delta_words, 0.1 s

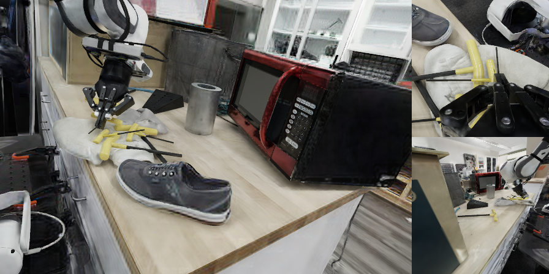R -216 242 566, -2 75 -66, -100 0 3, 4. Camera 304, 7 38 92, 98 -19 0

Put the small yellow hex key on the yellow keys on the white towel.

R right 0 close 3
